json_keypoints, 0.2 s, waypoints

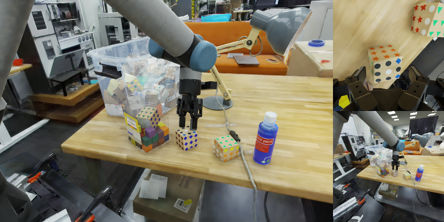R 521 -171 69, -44 -16 -88, -47 -79 38, 77. Camera 4 -464 458, 71 52 -48, 56 -82 -6
{"arm": {"points": [573.3, -151.5, 175.5, 543.4, -132.7, 51.0, 497.7, -209.7, 88.0]}}

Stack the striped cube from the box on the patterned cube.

{"arm": {"points": [588.5, -146.9, 225.3, 558.9, -126.9, 100.9, 513.1, -204.4, 137.2]}}
